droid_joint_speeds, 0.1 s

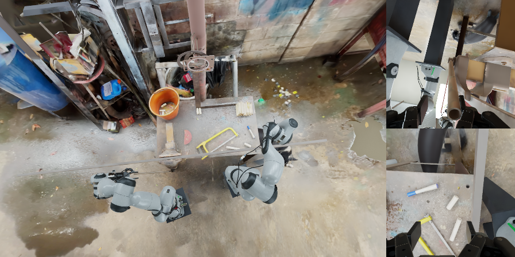R joints -27 -29 -31 -141 -5 109 52, 211 -616 290, 7 19 -98, -97 25 -3, 70. L joints 52 31 1 -110 -25 72 -27, 299 498 161, -20 -93 -32, 97 -15 -18, 49. Camera 4 -6 1889, 29 -5 -96, -34 -94 -6

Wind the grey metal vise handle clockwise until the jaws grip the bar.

[0.00, 0.00, 0.00, 0.00, 0.00, 0.00, 0.00, 0.22, 0.07, 0.44, -0.01, 0.38, -0.15, -0.49, -0.22, 0.50]
